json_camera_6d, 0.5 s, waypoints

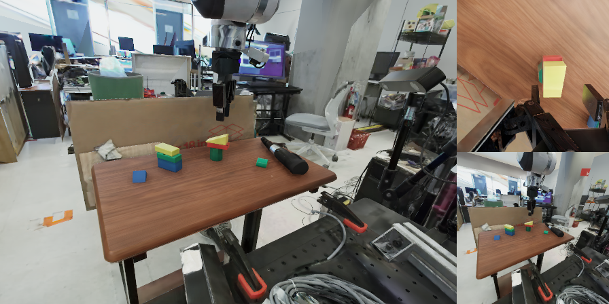R -15 -103 625, -7 91 40, -24 37 -90, 47. Camera 294, 7 -91 -40
{"arm": {"position": [-0.015, -0.103, 0.625], "rotation": [0.968, 0.158, -0.197, -0.243, 0.373, -0.895], "gripper": 0.047}}

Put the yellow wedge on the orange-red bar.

{"arm": {"position": [-0.015, -0.109, 0.623], "rotation": [0.966, 0.158, -0.202, -0.248, 0.371, -0.895], "gripper": 0.047}}
